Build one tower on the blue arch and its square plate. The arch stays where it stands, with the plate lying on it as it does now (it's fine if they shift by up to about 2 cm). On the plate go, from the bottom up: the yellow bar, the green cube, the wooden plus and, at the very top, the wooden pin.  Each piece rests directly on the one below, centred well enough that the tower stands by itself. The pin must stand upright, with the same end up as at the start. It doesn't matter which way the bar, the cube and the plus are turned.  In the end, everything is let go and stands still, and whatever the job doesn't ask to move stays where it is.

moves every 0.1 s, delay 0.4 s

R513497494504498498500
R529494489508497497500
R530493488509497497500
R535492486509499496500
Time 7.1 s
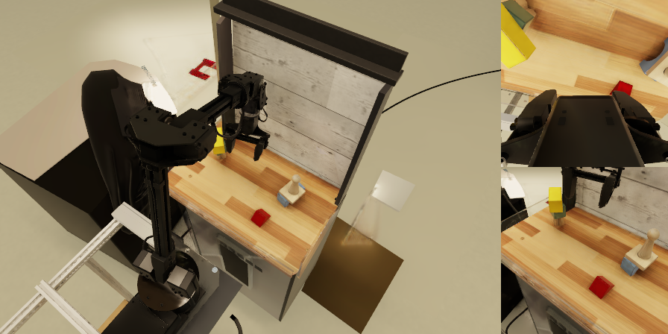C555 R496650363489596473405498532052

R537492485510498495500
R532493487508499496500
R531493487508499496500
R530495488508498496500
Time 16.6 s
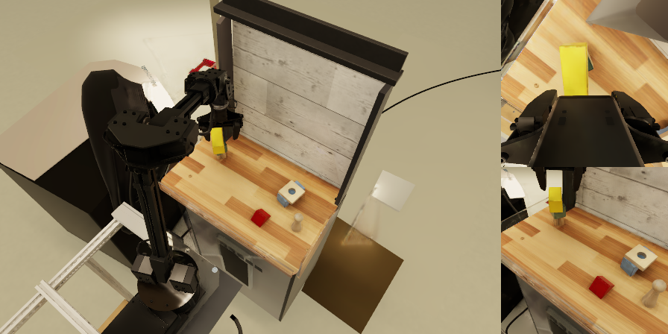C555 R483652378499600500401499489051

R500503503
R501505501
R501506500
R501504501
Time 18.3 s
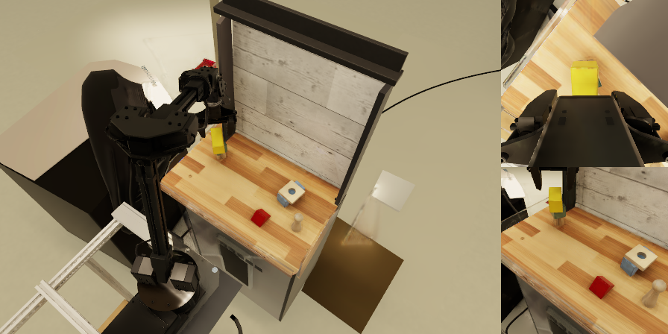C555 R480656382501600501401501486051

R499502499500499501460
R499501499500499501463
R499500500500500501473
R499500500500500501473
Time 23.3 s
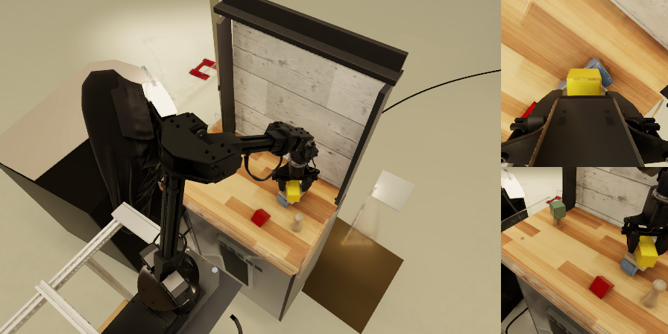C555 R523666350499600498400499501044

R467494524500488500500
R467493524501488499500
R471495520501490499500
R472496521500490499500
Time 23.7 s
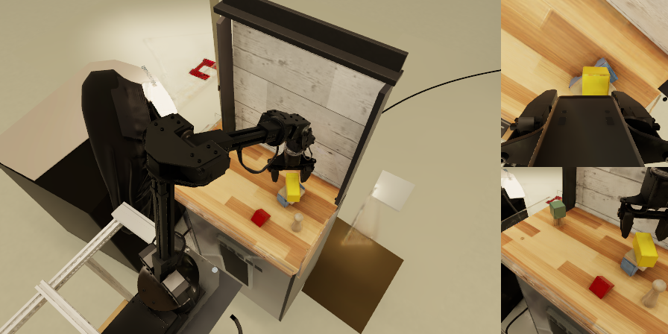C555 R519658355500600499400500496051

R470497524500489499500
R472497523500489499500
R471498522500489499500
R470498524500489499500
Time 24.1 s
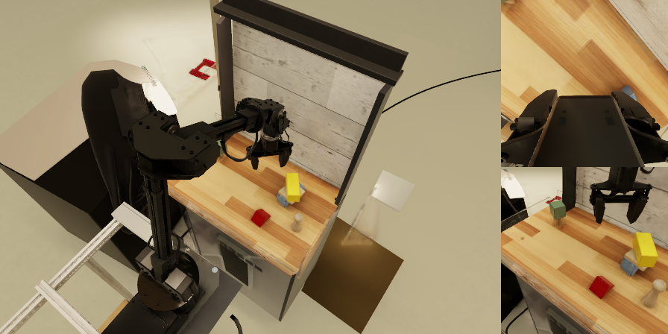C555 R508657363500600500401500483051

R471500521500490500500
R471500522500489499500
R472501521500490499500
R473501520500491499500
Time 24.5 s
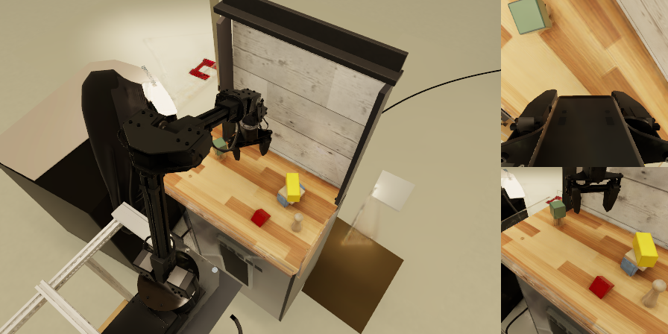C555 R497657370499600500405499470051

R482500512499493499500
R487501511500495499500
R488501511500495499500
R488502511501495499500
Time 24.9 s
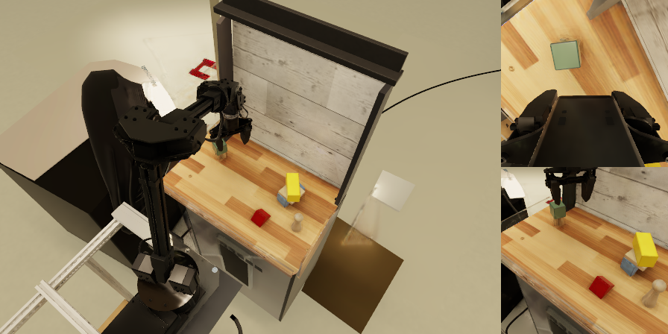C555 R486658378499600500409499458051

R489501509501496499500
R493500507500497498500
R496502504
R498505502
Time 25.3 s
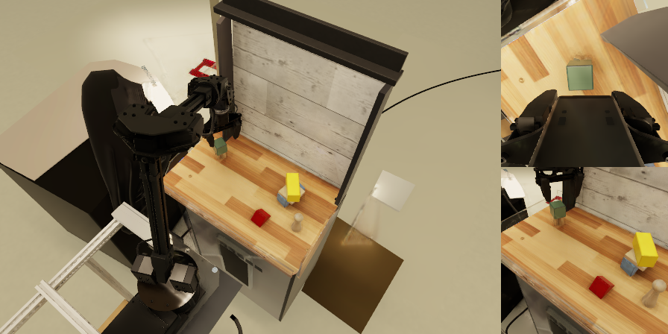C555 R483659381499600500411499454051

R499506500
R499507499499499499500
R499505500
R499503499
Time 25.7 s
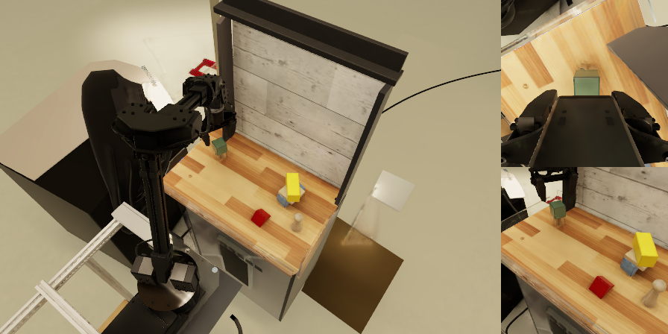C555 R481660382499600500412499452051

hold
hold
hold
hold
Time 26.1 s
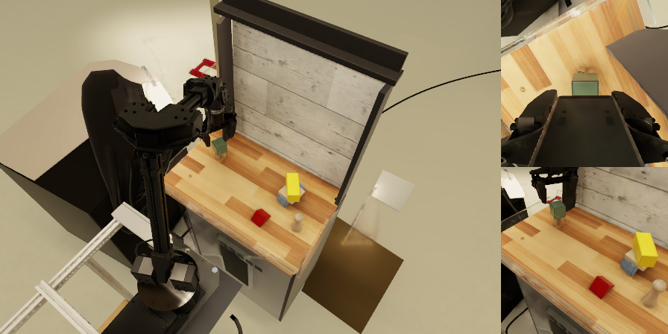C555 R481661383499600500412499452051

hold
hold
hold
hold
R500511500500501501500
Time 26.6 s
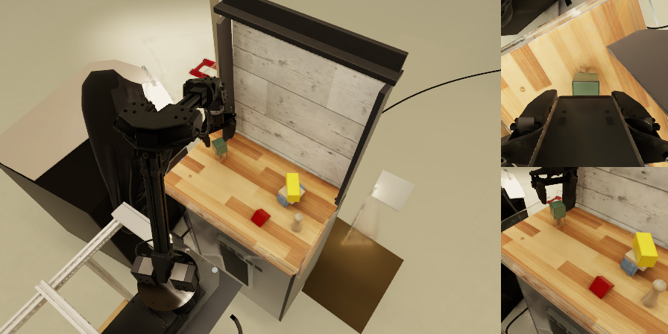C555 R481661383500600500413500451051

R499523500500502501500
R498523499
R499516498
R499507500500500501460
R499503500500500501460
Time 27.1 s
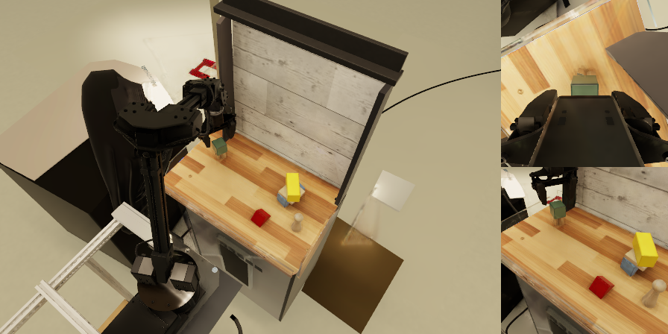C555 R481666383501600501412501452051

R499501500500501501463
R500501499500501501472
R500501499500500501472
R500501500499500500472
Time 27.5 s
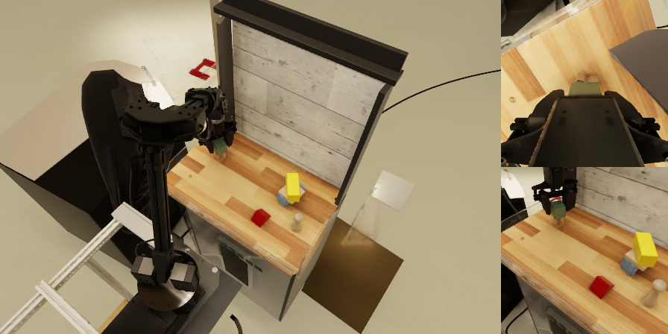C555 R481669383501600500412501452028

R500489501500500500490
R500477503501500500490
R511477494501502500490
R523480486502503500490
R529482481502504500490
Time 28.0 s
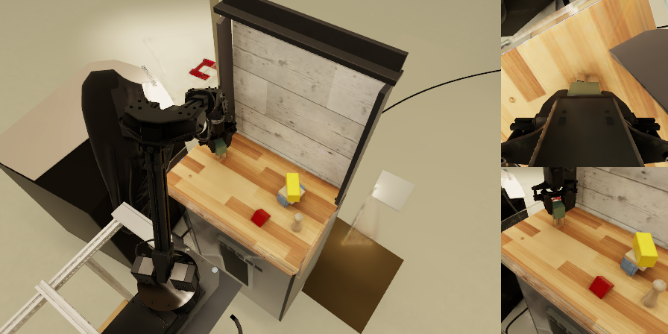C555 R481668382500600498412499452028

R534485477501506500490
R533485477501506500490
R529485481501505500490
R529486481501505500490
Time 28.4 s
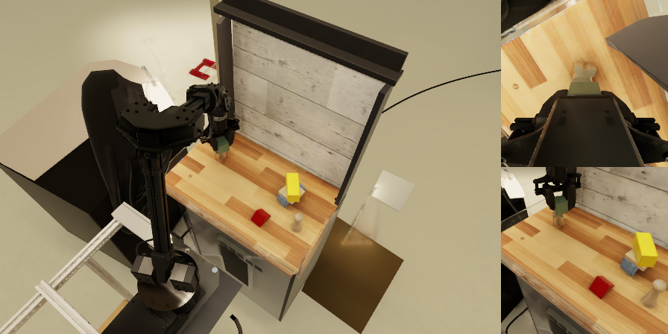C555 R486663378500600499411500454028

R530486479501505500490
R528487480501505500490
R529487480502505500490
R530487478501505500490
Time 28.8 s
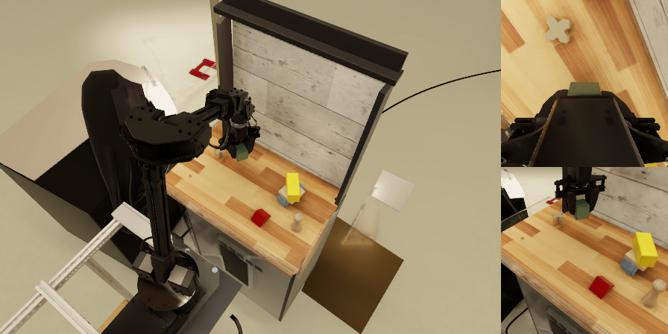C555 R497660370500600499409500459028

R528488479501506500490
R529487481502505499490
R529487482502505499490
R528487484502505499490
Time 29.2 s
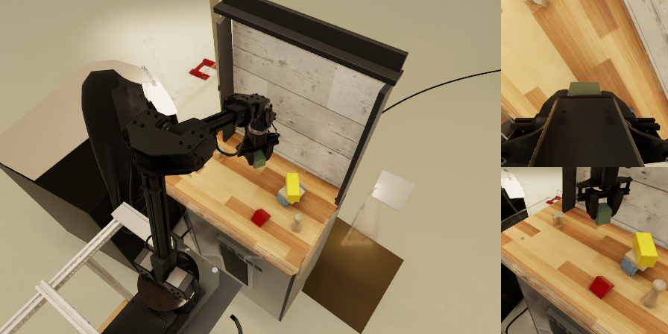C555 R507657363500600499407500463028

R520489489502504499490
R516492492502503499490
R515495492
R514496492501502500490
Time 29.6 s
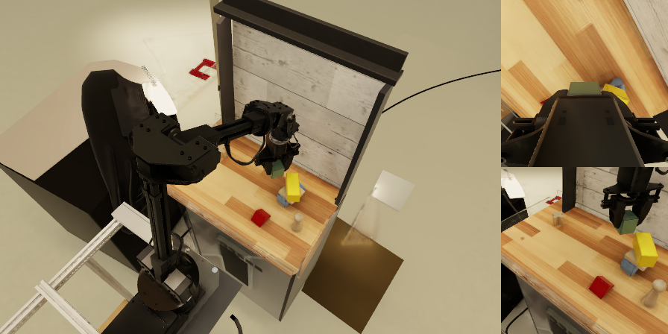C555 R516656355499600497405498468028

R512497493
R510496496
R506500498
R503503500
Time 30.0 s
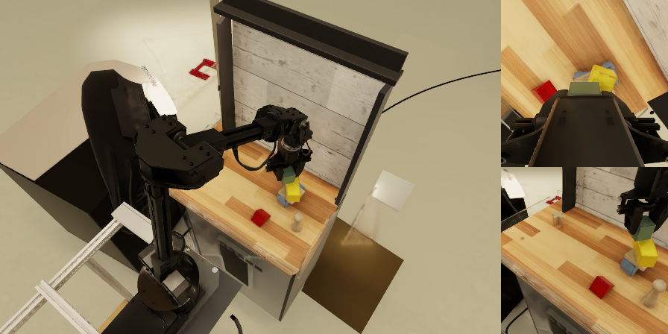C555 R521655351500600498404499471028

R502505500
R502506500
R502504500
R501501500
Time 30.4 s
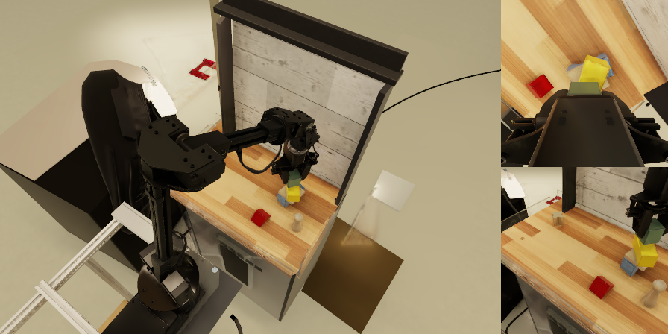C555 R523655350500600498404499471028

hold
hold
hold
hold
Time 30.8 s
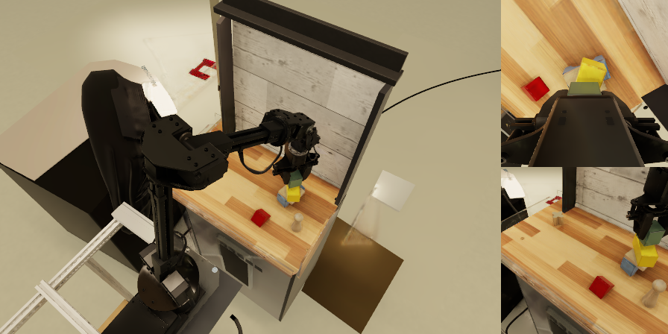C555 R524656350501600499404500471028

R500505502
R498510505
R498508503500499501514
R498504501500499501513
R499501501500500501511
hold
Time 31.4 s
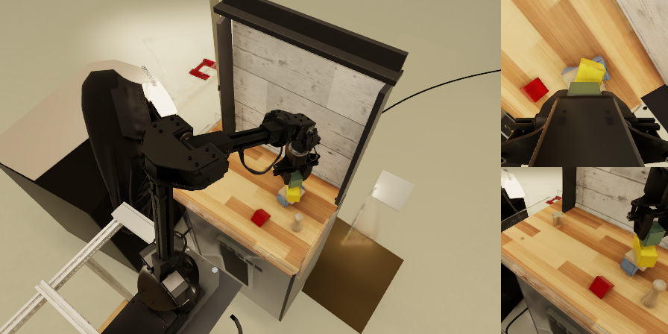C555 R524658351501600500404501471028

hold
hold
R502480500500501499509
R505461498500502498509
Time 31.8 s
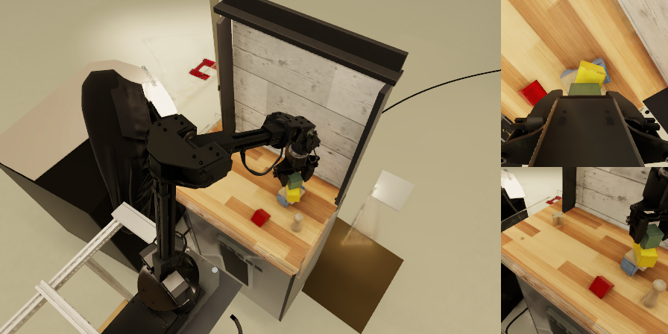C555 R524658351499600499404499472042

R492468507501501498506
R480478518502500496500
R473490519
R470499523500497499500
R470505523
R471508521
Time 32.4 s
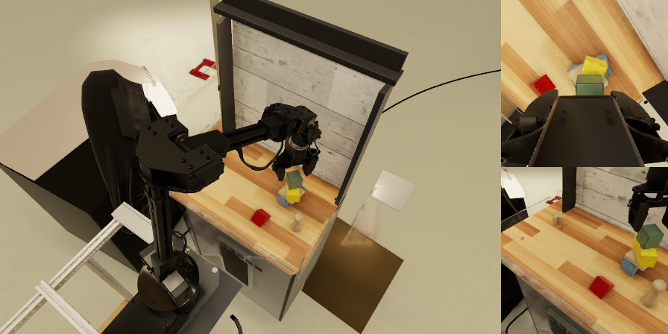C555 R521651352499600499403499475049

R471510521
R470511521
R471511520
R471512520
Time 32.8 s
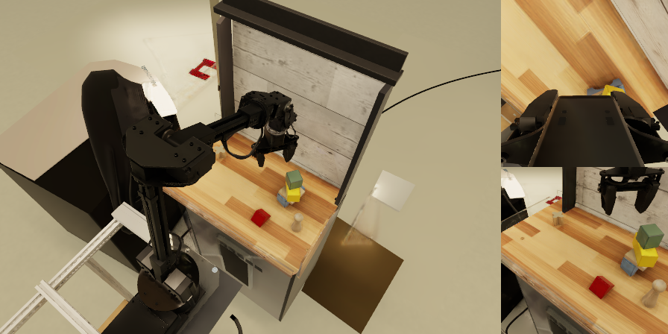C555 R510651361500600500404500473049

R471512523500499499500
R473510523
R472513521
R474512522
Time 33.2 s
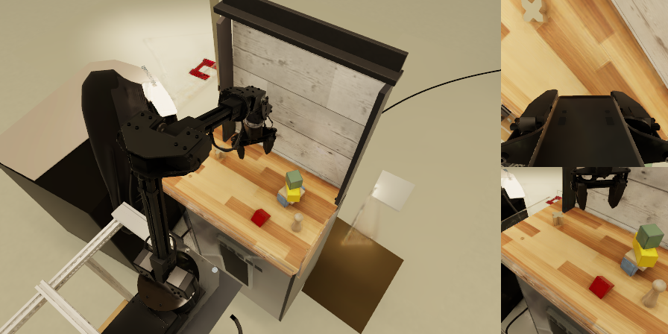C555 R500655368500600500404500473049

R476511519
R483508514
R487507511
R489507511
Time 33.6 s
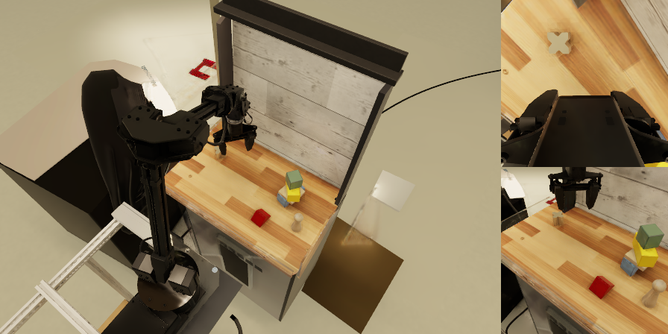C555 R489661375499600498404499474049

R490507510
R492505509
R494504507
R497504504
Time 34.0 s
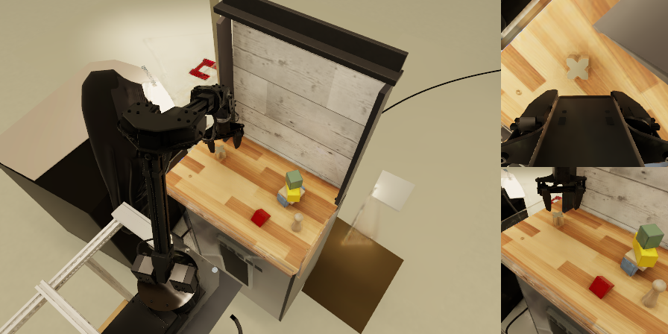C555 R483665379499600498404499473049

R500504502
R500505501
R500507499
R500506499
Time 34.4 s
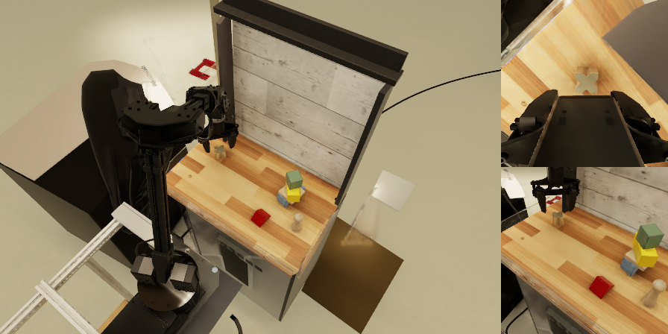C555 R481667381499600499404499472049

R500503499
hold
hold
hold
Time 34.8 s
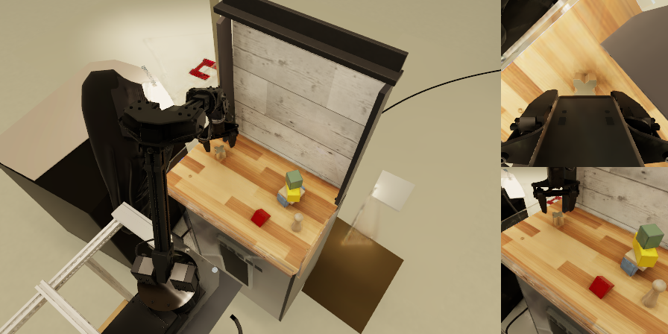C555 R481669382500600501404500473049

R500510500499501499500
R500520501
R499520499
R500515498
R500507499500501500460
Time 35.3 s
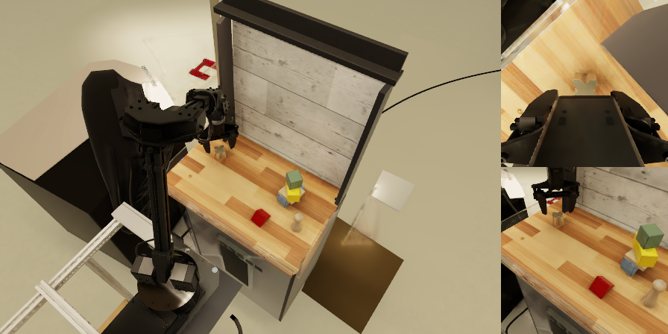C555 R481669383500600501404501474049

R500502499500501500460
R500501500500500500464
R500500500500500500477
R500500500500500500477
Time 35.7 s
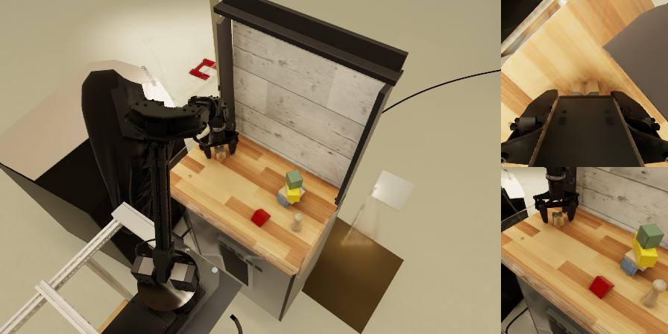C555 R481676382500600500403500474036

R500500500500500500477
R501488502
R500476504501500499490
R511474495501503500490
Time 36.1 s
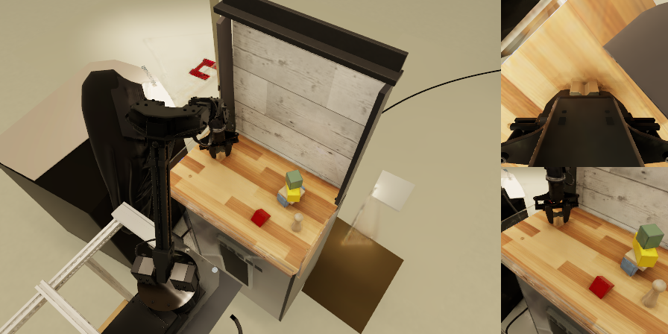C555 R481676382500600500403500474024

R521474487502506500490
R527475482502508500490
R521484486501506501490
R521484487501506500490
R524481483501507500490
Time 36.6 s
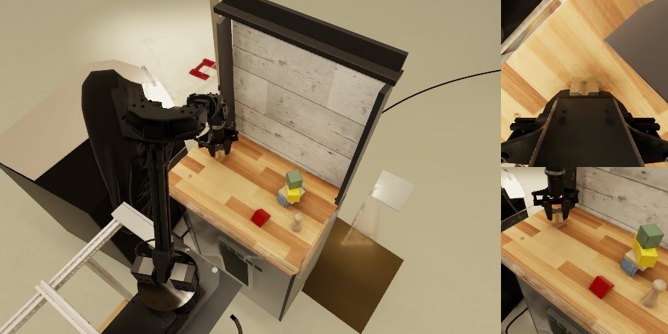C555 R483670381500600499403500477024

R527478481501507500490
R530477480502508500490
R530478479502509500490
R529480479501509500490
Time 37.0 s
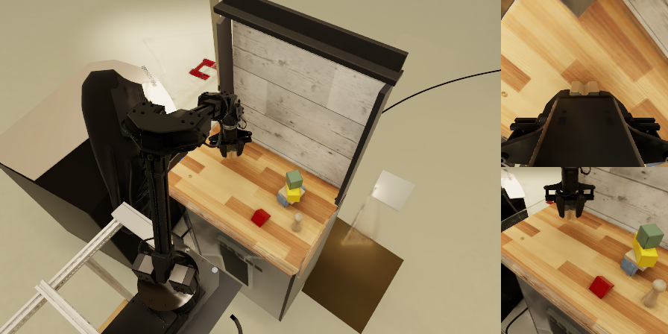C555 R491665374500600499401500485024

R529479480501508500490
R530479480502508500490
R531477482503509499490
R531477481502509499490
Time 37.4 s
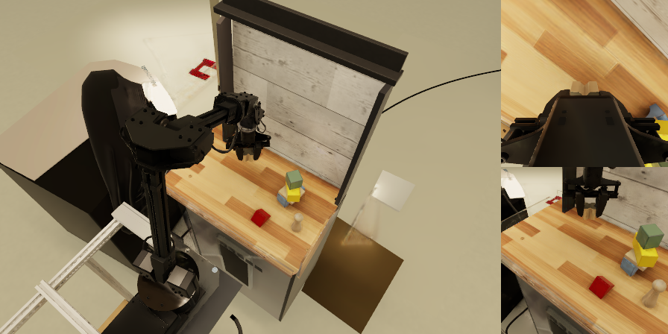C555 R501658367500600499400500495024

R529479481502508499490
R527480483503507498490
R520484487502505499490
R517489489502505499490
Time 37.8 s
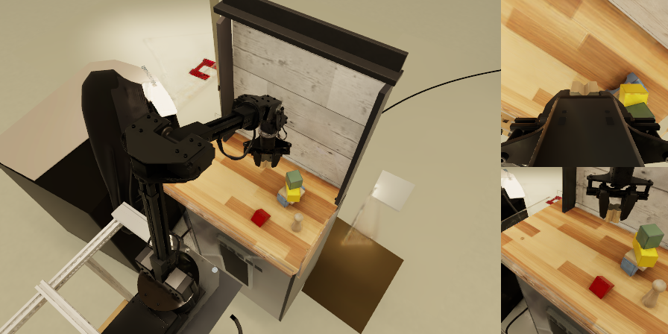C555 R511653358499600497400499505024

R516492491501504500490
R514492492501504500490
R513493493501503500490
R509495494
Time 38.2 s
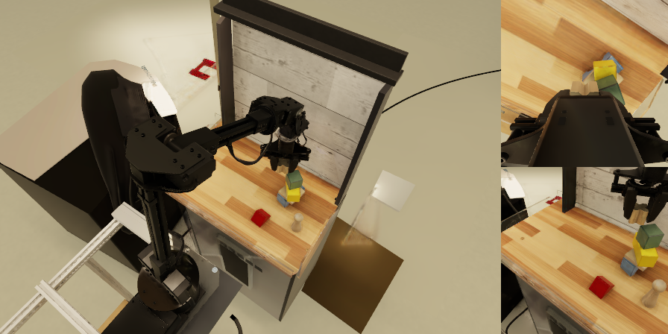C555 R519650353499600498401500512024

R506498497
R503503499
R502504500
R501506499
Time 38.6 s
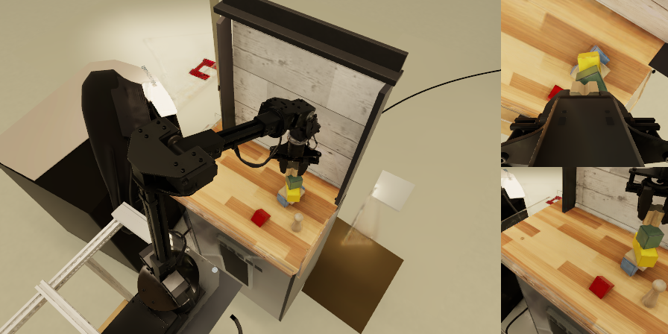C555 R523648350500600498401500516024

R501504499
R501503499
hold
hold
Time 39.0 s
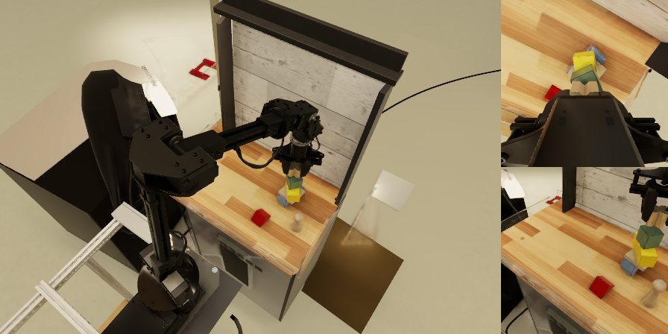C555 R524648350501600499401501516024

hold
hold
hold
hold
